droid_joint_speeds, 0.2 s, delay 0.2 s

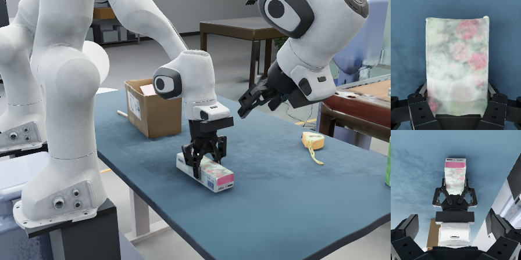R joints -1 10 -53 -117 29 87 -20, 345 -514 252, -2 65 -76, -100 -3 0, 85. L joints -37 42 -22 -106 18 153 -25, 340 -330 24, 0 -17 -98, -100 -2 0, 56. Camera -253 -1166 539, 52 78 -36, 83 -55 -1

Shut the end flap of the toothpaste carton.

[-0.01, 0.02, 0.00, 0.01, 0.01, -0.01, -0.02, 0.00, -0.04, -0.02, 0.03, 0.00, 0.02, 0.00, -0.03, 0.13]
